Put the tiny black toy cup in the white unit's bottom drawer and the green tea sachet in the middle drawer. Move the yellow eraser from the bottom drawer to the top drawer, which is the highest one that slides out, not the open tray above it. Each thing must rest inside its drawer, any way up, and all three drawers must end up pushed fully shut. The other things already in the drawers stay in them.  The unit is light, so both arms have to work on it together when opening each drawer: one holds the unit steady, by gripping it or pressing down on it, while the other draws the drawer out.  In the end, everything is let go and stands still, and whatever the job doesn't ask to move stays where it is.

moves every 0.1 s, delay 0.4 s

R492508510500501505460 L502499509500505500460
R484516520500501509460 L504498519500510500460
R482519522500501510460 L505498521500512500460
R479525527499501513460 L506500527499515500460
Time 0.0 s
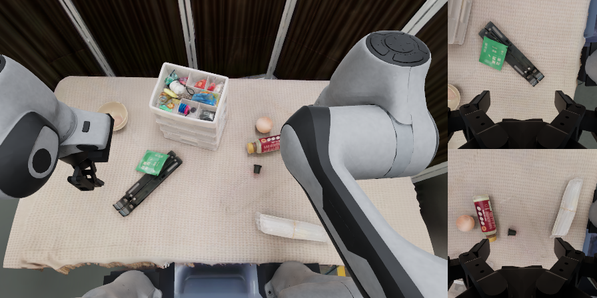C568 R549633302501600500506500400085e555549184 L426637294500600497504497400085e430549179

R476527531499501515460 L506501530499517499460
R474529535499500516460 L505501534499518499466
R479523529499500513460 L503502528498515500476
R479524530499500513467 L503502529498515500485
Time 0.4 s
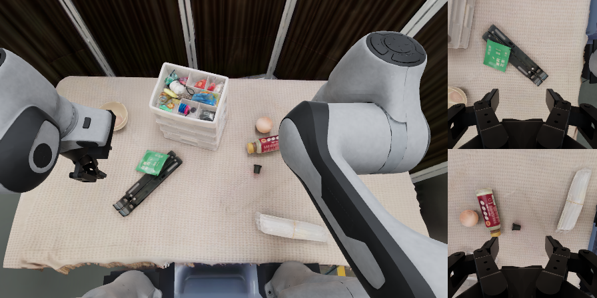C568 R545636306495600502504502400057e555547188 L427636297500600498498498400058e429548181

R477524532500500514478 L504502531499517500494
R475527536500500515487 L505501534499519500500
R480523529500500512500 L503501528499515500500
R481525531500500512500 L503502530499515500500
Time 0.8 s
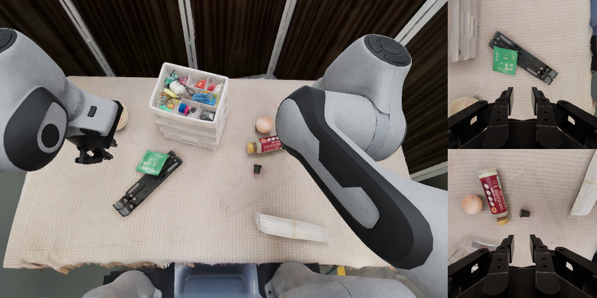C568 R539643314481598502502502400018e557544199 L429635305500600498484498401022e428545188

R479527533500501513500 L504502531499517500500
R477529536500501515500 L505502534499519500500
R482525530500500511499 L504503529499515501500
R483527532500500511499 L504503530499515501500
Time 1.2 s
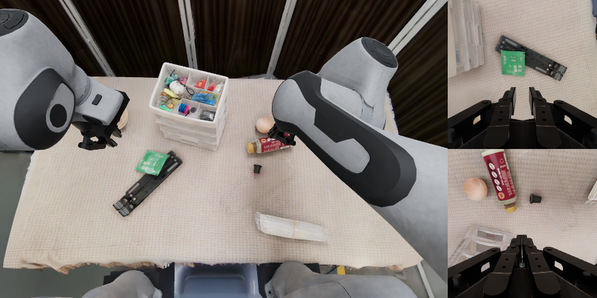C568 R532649322468595502500503400001e557542211 L431634312501600498470499405019e427543196

R481528534500501512499 L505504532499517501500
R478531537501501514499 L506503534499519500500
R483527531501500511499 L504503529499515500500
R483530532501500511499 L505504530499515500500
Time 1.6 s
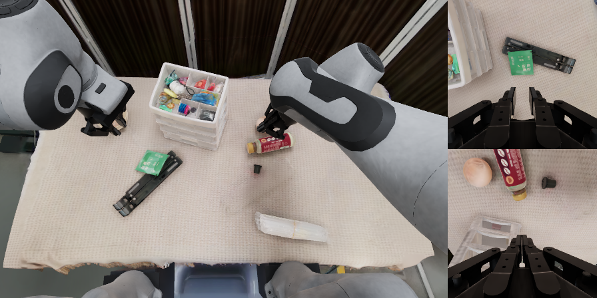C568 R526656329455589503498502400001e556542224 L433634320501600499456499410019e427542204

R481531533500501512499 L505505531499517500500
R478532536500501515499 L507504534499518500500
R483527529500500512499 L506504529499515500500
R483529530500500512499 L507505530499516500500
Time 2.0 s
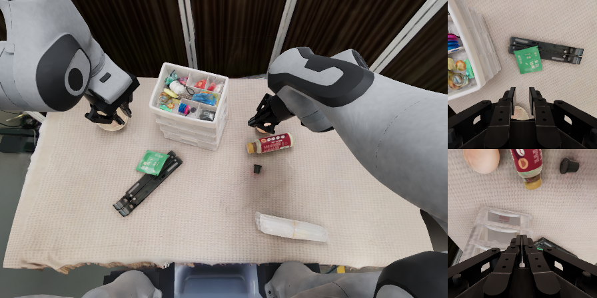C568 R520663337444583504496502400001e553544237 L435634327501600499444499417019e428541211

R482530532500500513499 L508506532499518500500
R481530533500500515499 L509505533499519500500
R480530532500500514499 L511506539499522500500
R478529529499500513499 L512507543499526500500
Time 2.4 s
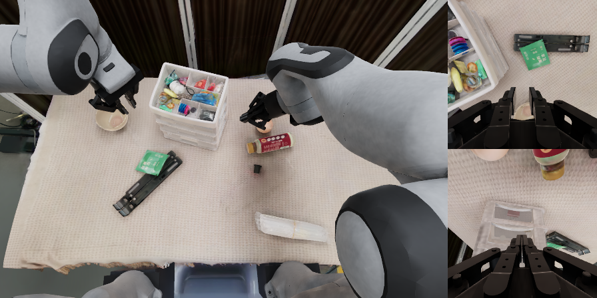C568 R515670345435575506493502400001e550548250 L437634334500600499432499426019e428542219

R483521521500499509499 L513509545499528500500
R488513514500499506499 L514510545499529500500
R494505509501499504499 L514511542498529499500
R496500505501500503499 L513510538498528499500
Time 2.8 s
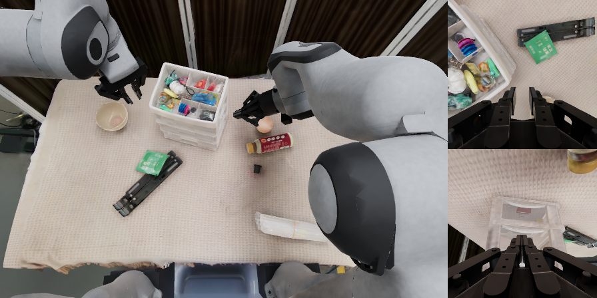C568 R509677353426567507491500400001e547554262 L439634343500600499420500440019e429543227

R498498503501500503499 L510509528498521499500
R498499502501500503499 L510508523498521499500
L510507519498521499500
L509506516498519499500
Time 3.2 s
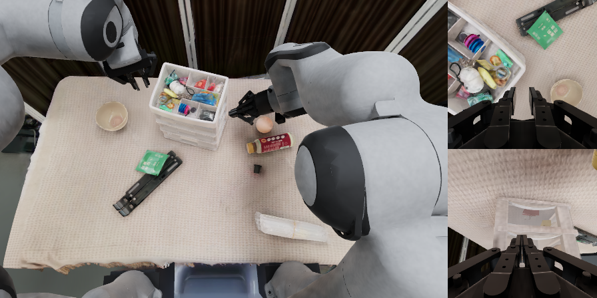C568 R506682357423564506492499400001e546559268 L443635354499600500407500464019e431545237

R499502500 L508507514498519499500
R499502500 L507508512498519499500
L506508511498520499500
L505507508498515499500
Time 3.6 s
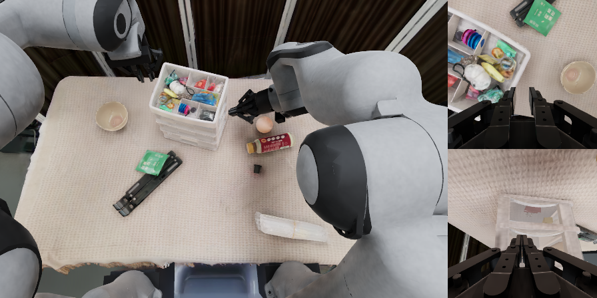C568 R506681357422562507492500400001e547559269 L445637361499600501401499484019e433547243

L504508507498517499500
L503509507498520499500
L502509506499520499500
L501509506499518499500
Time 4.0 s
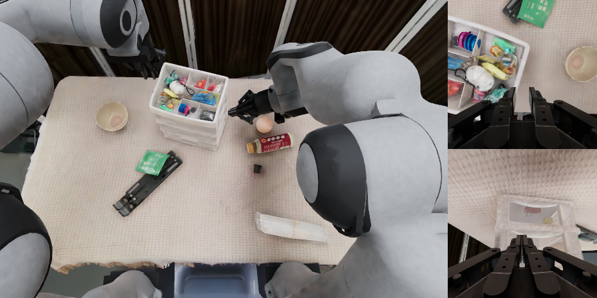C568 R506682357421561506492500400001e547559269 L446638364499600501400499501019e433549246

L501507505499513499500
L501506505499508499500
L501505505500505499500
L501504505500503499500
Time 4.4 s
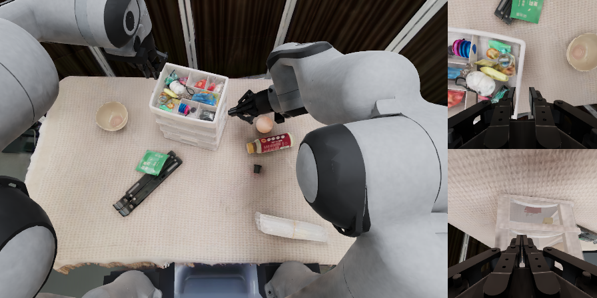C568 R506682357421561506492500400001e547559269 L447640365499600501402499518019e433549248

L501504505
L500504505
L500504505
L500503504
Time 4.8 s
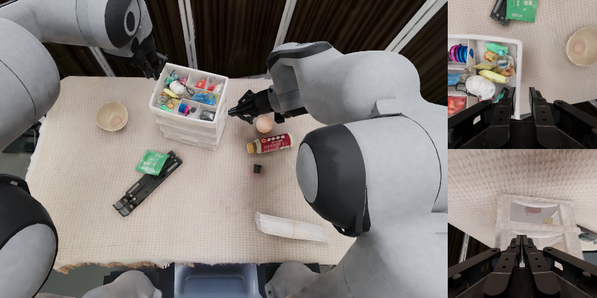C568 R506682357421561506492500400001e547559269 L447640365499600500403499524019e433550248

L501502502
hold
L502499500
hold
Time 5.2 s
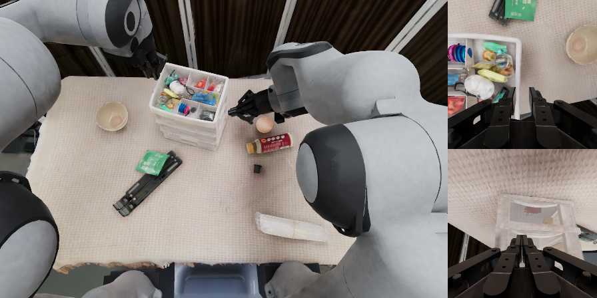C568 R506682357421561506492500400001e547559269 L447641366499600500403499526019e433550249

hold
hold
hold
hold
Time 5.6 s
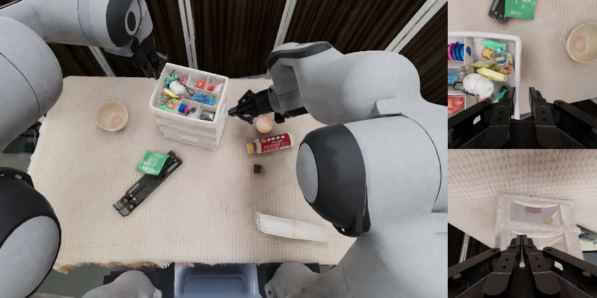C568 R506682357421561506492500400001e547559269 L447641366500600500404500527019e433550250

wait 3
L501508498
L502516497
L503524496499501500500
L504529496
L504531497
L504528497
L504520498
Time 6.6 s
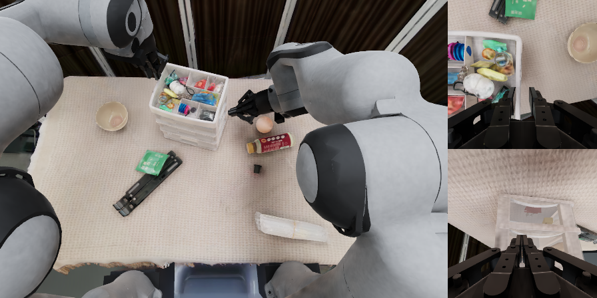C568 R506682357421561506492500400001e547559269 L447643366500600500404500526019e433551250

L503512498
L502505498
R495499501 L502502499501501500481
R492498502 L501501498501501500481
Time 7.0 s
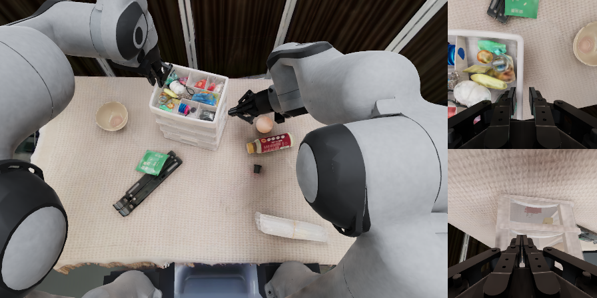C568 R506682357421561506492500400001e547559269 L448651365500600499404500527019e434552252

R490497503 L501502498501501500485
R488497503 L501502497501500500494
R488497504 L501502498501500500495
R488498504 L501505498501500500495
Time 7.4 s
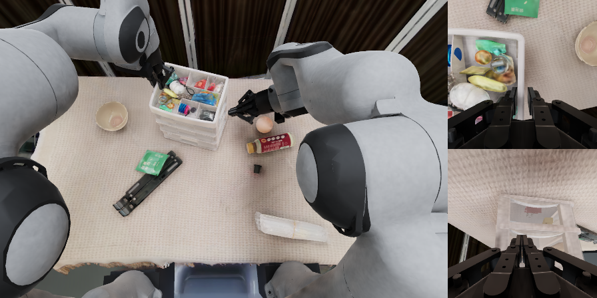C568 R506682357421561506492500400001e547559269 L448652365500600499404500527011e434552253

R488499504 L501508498500500500495
R490499504 L501509498
R492500505 L501509498
R494500505 L501509498
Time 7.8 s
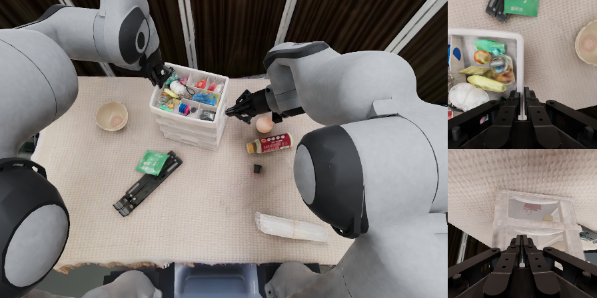C568 R503681357421561506493500400001e546559269 L449652366500600500404500528005e434552253

R494500505 L501508498
R494500505 L501508498
R494500505 L501508498
R494500505 L501508498
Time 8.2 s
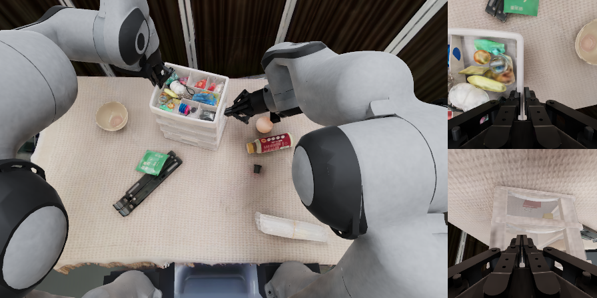C568 R502681357421561506493500400001e545559269 L449652366500600500404500528005e434552252

R494500504 L501509497
R495500503 L502508497
R495499503 L502508497
R495499503 L502508497
R495499503 L502508497
R495499503 L502508497
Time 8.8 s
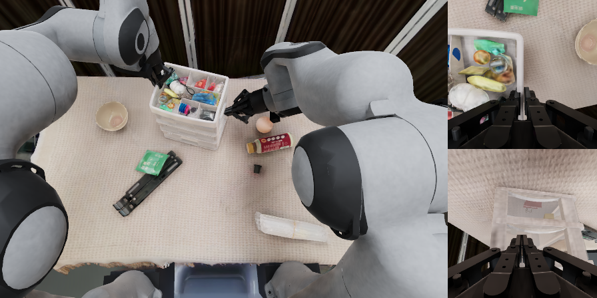C568 R502681357421561506492500400001e545559269 L448652366500600500404500528005e434552252

R495499503 L502508497
R495499503 L502508497
R495499503 L502508497
R495499503 L502508497
R495499502 L502508497
R496499502 L502508497
R494499495 L502508497
R492500487 L502508497
R490500479 L502508497
R488500472 L502508497
R488500473 L502508497
R488500472 L502508497
R488500472 L502508497
R488500473501497500499 L502508497
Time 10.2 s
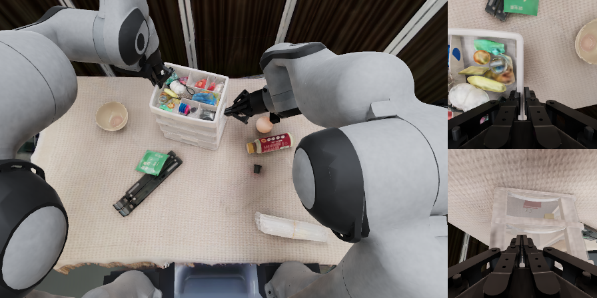C568 R502681357422562507490500400001e545558268 L448652366500600501404500528005e434552252

R489500476502497500499 L502508497
R490500478502497501499 L502508497
R490500479502497501499 L502508497
R490500479502497501499 L502508497
